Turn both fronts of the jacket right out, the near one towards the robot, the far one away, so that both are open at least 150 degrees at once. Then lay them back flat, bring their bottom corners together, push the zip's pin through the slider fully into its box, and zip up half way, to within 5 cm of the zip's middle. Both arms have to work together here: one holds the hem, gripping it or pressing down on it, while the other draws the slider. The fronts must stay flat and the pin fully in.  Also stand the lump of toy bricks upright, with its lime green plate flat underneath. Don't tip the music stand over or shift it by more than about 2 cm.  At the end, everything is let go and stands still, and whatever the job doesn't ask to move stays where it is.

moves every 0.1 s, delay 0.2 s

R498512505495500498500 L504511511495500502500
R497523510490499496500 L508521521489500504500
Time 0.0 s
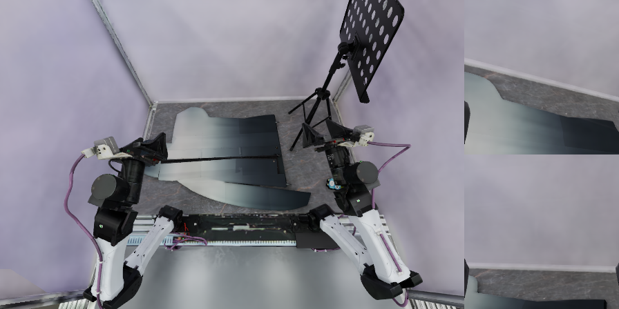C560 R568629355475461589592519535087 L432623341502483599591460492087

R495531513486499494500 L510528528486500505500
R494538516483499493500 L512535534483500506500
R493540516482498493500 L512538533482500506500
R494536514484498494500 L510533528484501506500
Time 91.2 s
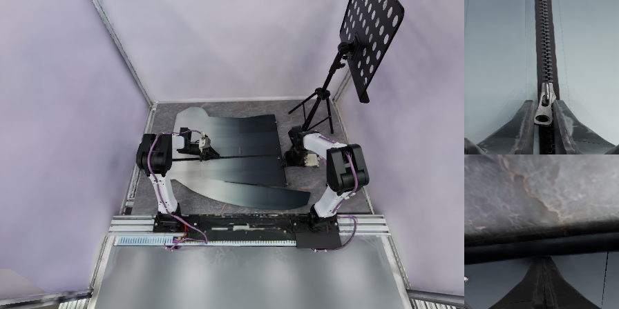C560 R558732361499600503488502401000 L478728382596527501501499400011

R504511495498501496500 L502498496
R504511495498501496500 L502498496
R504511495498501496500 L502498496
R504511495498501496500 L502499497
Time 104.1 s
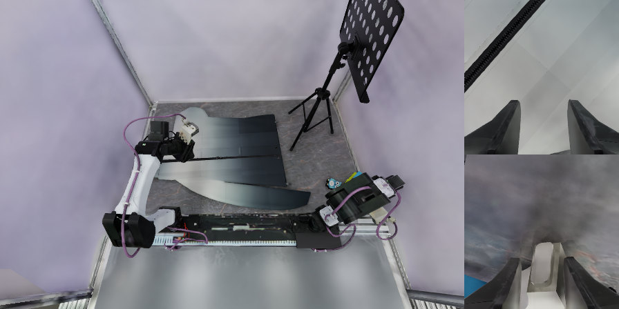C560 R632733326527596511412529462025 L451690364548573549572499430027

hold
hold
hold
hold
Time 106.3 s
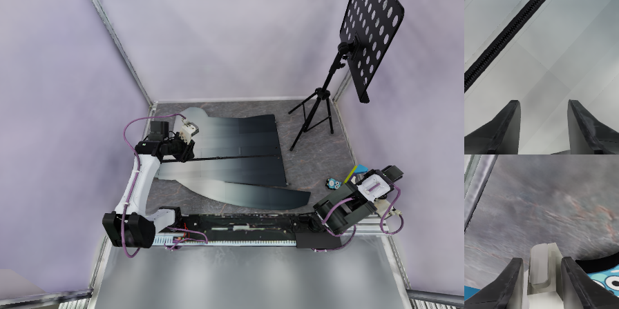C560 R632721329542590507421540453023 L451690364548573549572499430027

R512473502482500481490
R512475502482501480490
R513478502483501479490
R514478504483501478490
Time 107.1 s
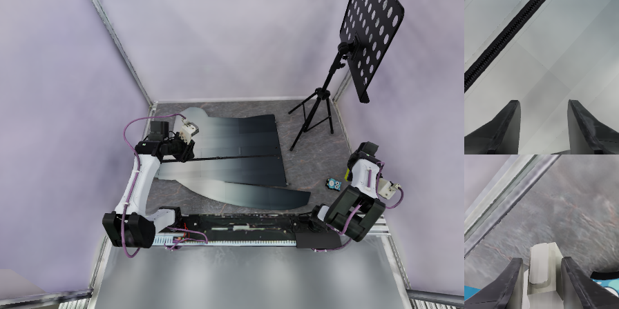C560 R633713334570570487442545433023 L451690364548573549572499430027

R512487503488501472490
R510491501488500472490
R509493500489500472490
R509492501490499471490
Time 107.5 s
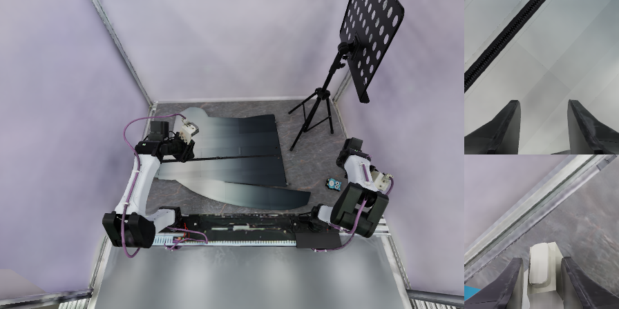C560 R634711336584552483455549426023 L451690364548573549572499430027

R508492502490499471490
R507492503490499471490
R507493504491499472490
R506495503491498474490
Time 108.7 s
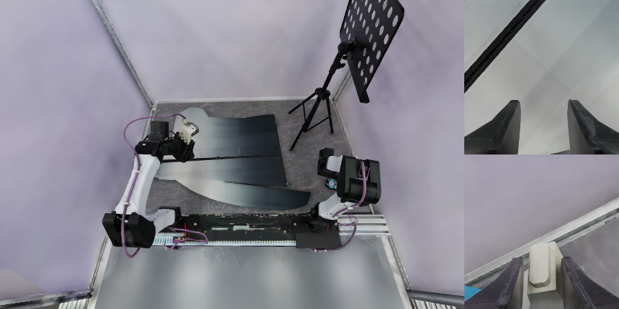C560 R636719336597513482478542412023 L451690364548573549572499430027

R503499507494499495490
R503501505493500496490
R502502504492500496490
R502499505494499497490
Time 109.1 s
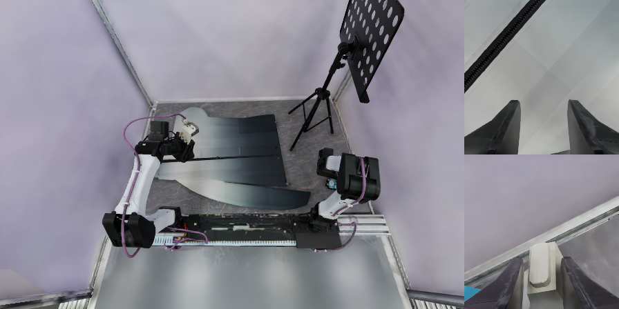C560 R636721337598512482478540411023 L451690364548573549572499430027

R501499504495499498490
R500499503496499499490
R500500502496499500490
R500499501496499500490
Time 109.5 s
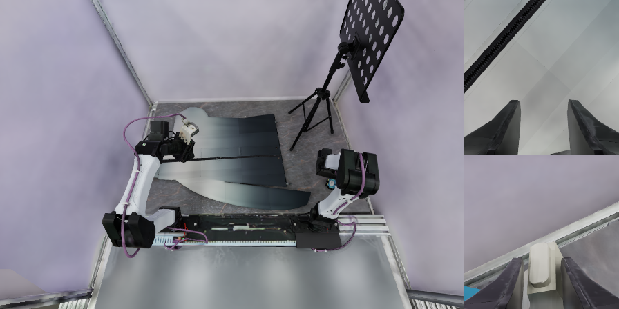C560 R637721338598509481479538410023 L451690364548573549572499430027

R500499502497499500490
R500499501497500499490
R499500500
hold
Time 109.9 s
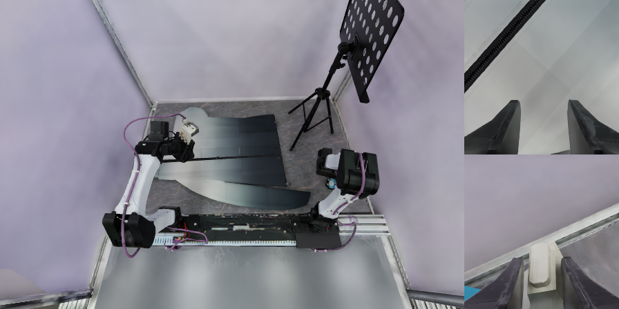C560 R637721338598509482480537409023 L451690364548573549572499430027

hold
hold
hold
hold
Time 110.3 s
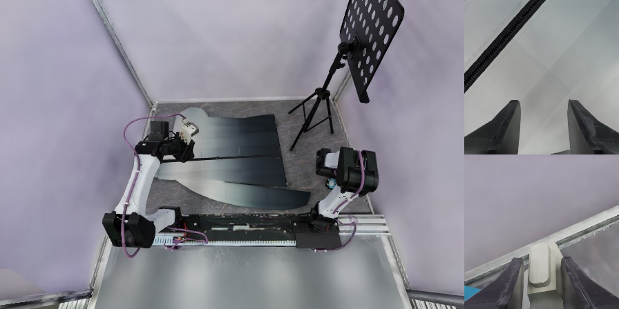C560 R636721338598507481480536409023 L451690364548573549572499430027

hold
hold
hold
hold
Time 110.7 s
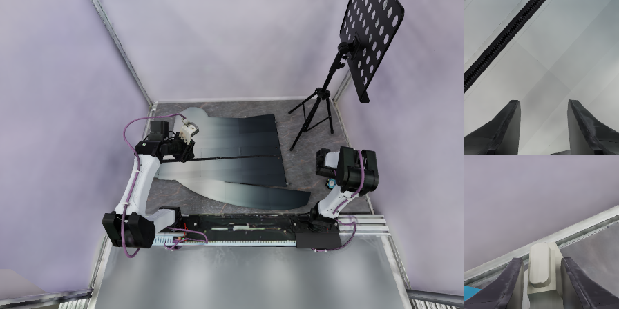C560 R636721338598507481480535409023 L451690364548573549572499430027

R500500501499499500490
R500501502498499499490
R500501502497498498490
R499501501496498497490
R499501500496498498514
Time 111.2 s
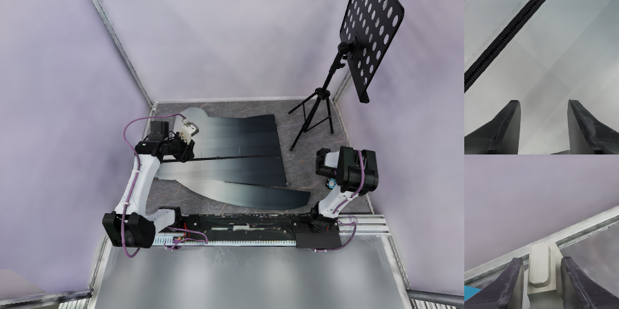C560 R637721338598507481480535408023 L451690364548573549572499430027

R499501498496498498500
R499501496496499498500
R499501495497499498490
R499500495498500498488
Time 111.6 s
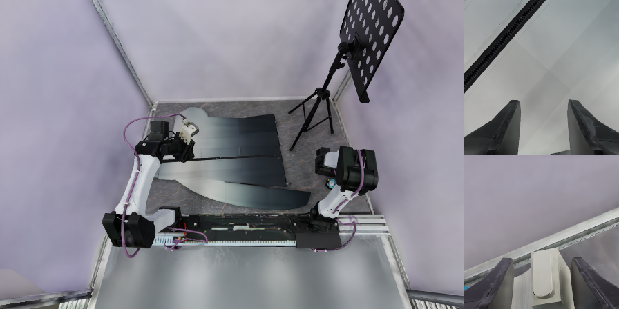C560 R637721340598506483482534408035 L451690364548573549572499430027

R500499495498500498491
R500499497
R500499497
R500499497
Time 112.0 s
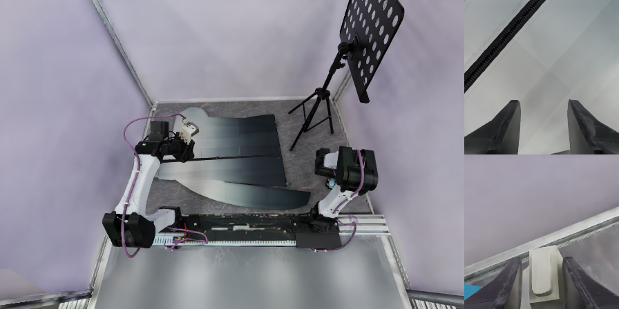C560 R636722339598505483482533407024 L451690364548573549572499430027

R500499498
R500499498499500499510
R500499499499500499510
R500499500500500500508
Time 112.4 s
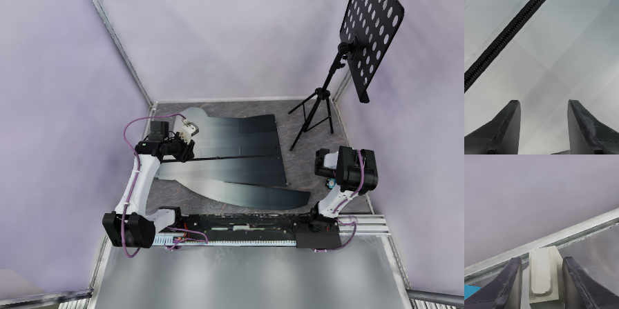C560 R636721338598505483482532407026 L451690364548573549572499430027

hold
R501499502
R501499502
R501499502501500499512
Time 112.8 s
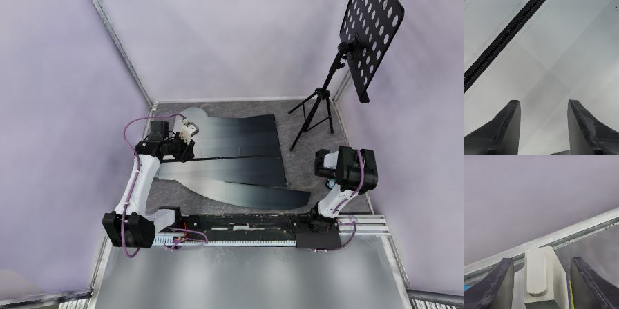C560 R636722338598505483482531407034 L451690364548573549572499430027

R500499502501500499512
R500499501500500499509
hold
hold
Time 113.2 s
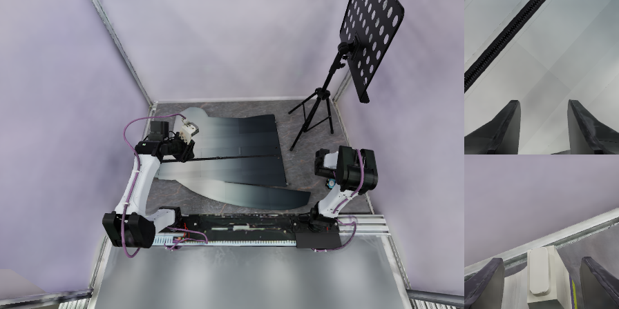C560 R636722338598505483482532407045 L451690364548573549572499430027

hold
R500498501
R501497502
R501496503
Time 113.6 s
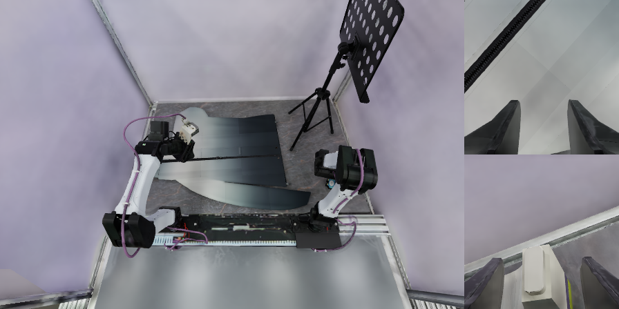C560 R636722338598505483482531406045 L451690364548573549572499430027

R501497504
R501497503
R501498501
hold
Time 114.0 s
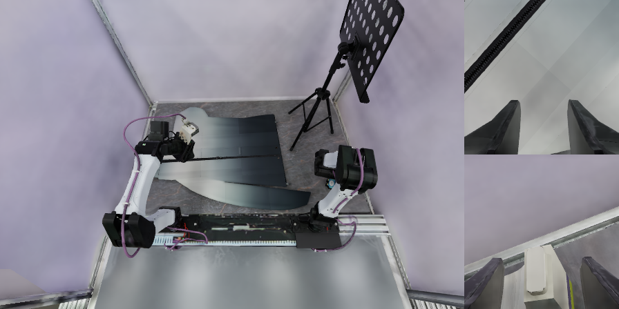C560 R636722338598505483482532407045 L451690364548573549572499430027

hold
R499489499507499500500
R497479499513499500500
R493471502519497500500
R489471505520495501500
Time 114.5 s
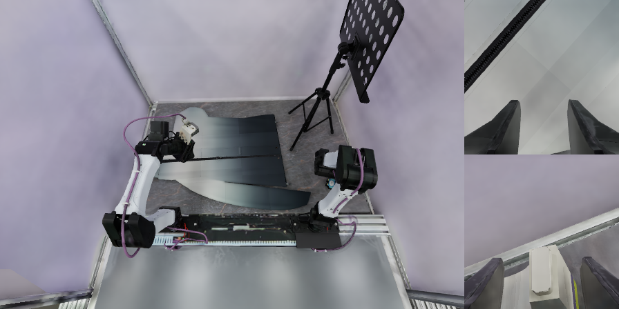C560 R636719339598504483483536408045 L451690364548573549572499430027

R481479512516490502514
R475486516512487503514
R471488520511485503520
R470488522511484504511
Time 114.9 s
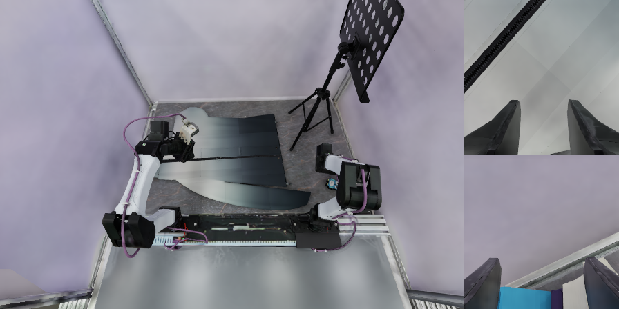C560 R632708344600503493492555417059 L451690364548573549572499430027

R480494513508489504508
R490499506505494504500
R497507499500498504500
R499512498498499504500
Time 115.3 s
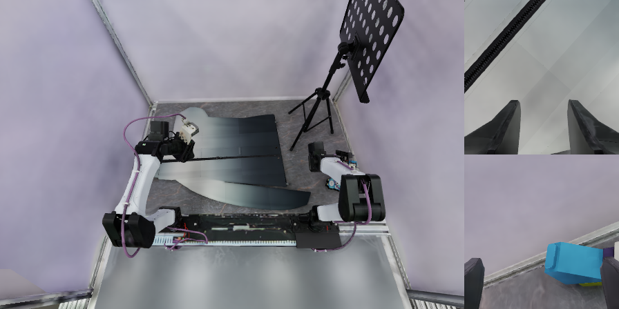C560 R625703350600503506503564423069 L451690364548573549572499430027

R499512498498499504500
R499512498498499504500
R499511498498499504500
R499510499498499504500
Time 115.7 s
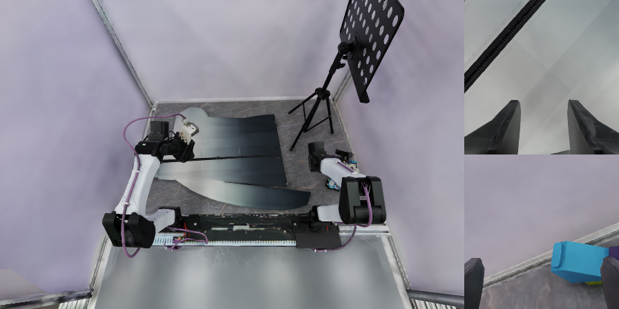C560 R625703349600503506503564423069 L451690364548573549572499430027

R499508501499499504500
R499507502500499504500
R499506501500499504500
R499504501
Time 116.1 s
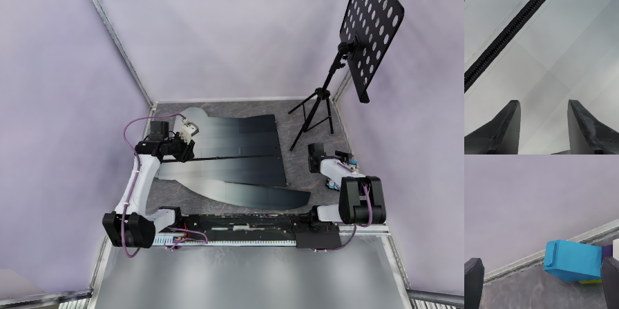C560 R625705349600504507503563422069 L451690364548573549572499430027

R499502500
hold
hold
hold
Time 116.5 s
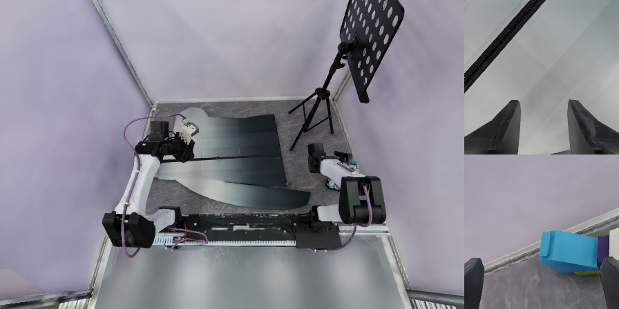C560 R625706349599507508502562422069 L451690364548573549572499430027

R500498500
R500498500
R500498501
R500498501
R500497501
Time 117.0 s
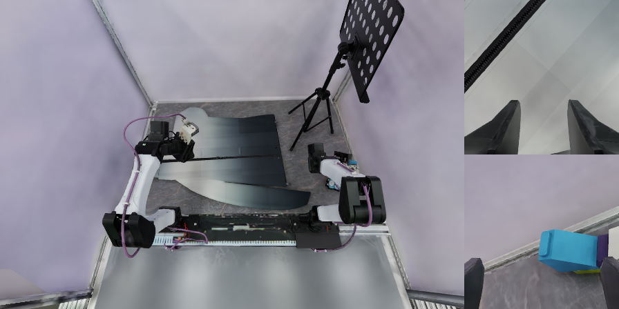C560 R625706349599507508502563422069 L451690364548573549572499430027

R501497501
R501497502
R500497502
R500498502
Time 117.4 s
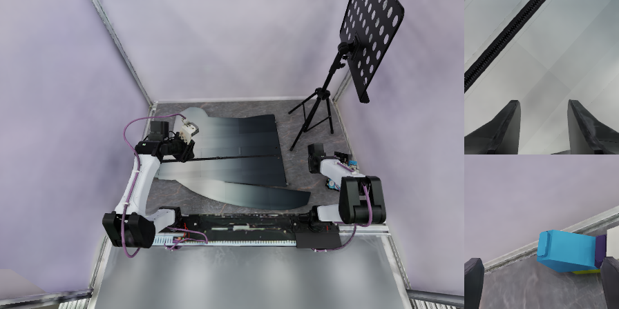C560 R625706349599507508501562422069 L451690364548573549572499430027

R500498502
R500497502
R500498502
R500498501
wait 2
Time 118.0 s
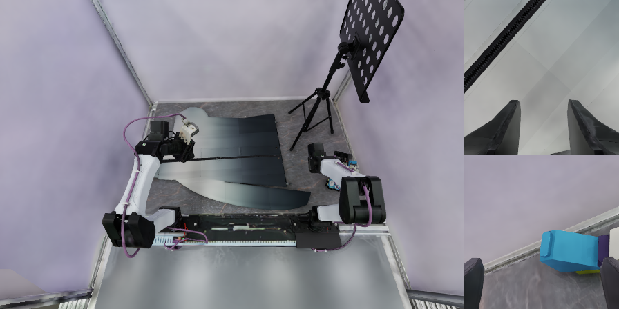C560 R625706349599507508501563422069 L451690364548573549572499430027

hold
hold
hold
hold
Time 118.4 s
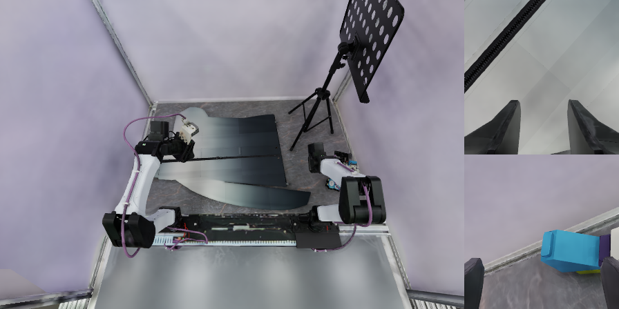C560 R625706349599507508501563422069 L451690364548573549572499430027

done
